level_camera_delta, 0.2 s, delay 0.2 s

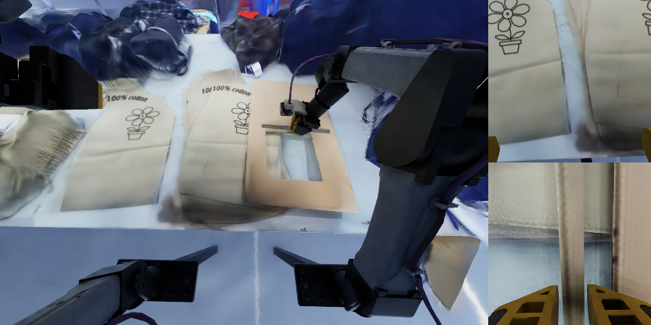R 181 411 347, -38 92 -2, 7 5 100, 15. L -268 136 175, -1 87 49, 100 2 -2, 93. Camera 452, -1 89 46, 100 1 0

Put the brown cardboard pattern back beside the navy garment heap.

R612466503510491499485 L500500500
